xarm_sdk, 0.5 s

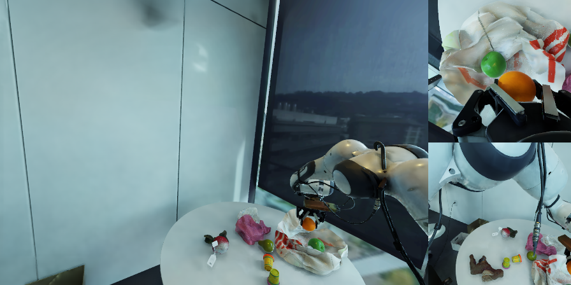R 651 -266 147, 0 -2 -100, 56 83 -2, 70. Camera -5 544 702, 94 -32 -15, -31 -95 8
arm.set_servo_cartesian([650.7, -265.9, 146.5, -178.9, 0.7, 145.9])
arm.set_gripper_position(666)

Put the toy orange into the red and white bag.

arm.set_servo_cartesian([650.6, -332.8, 129.0, -180.0, 0.1, 143.5])
arm.set_gripper_position(288)
